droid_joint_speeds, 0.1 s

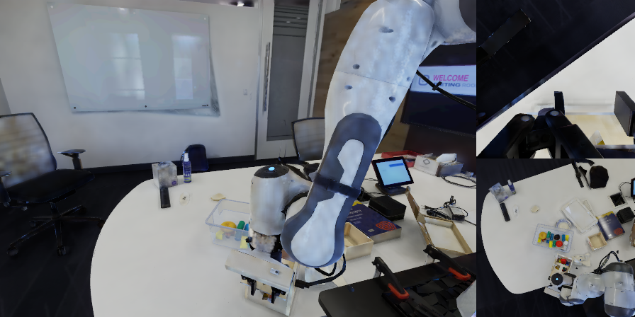R joints 65 31 -4 -137 6 167 96, 244 414 137, -1 -1 -100, 66 75 -1, 49. Camera -152 611 664, 90 -28 -35, -29 -96 2

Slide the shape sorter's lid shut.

[-0.17, -0.02, 0.00, -0.04, 0.00, 0.02, -0.17, 0.44]
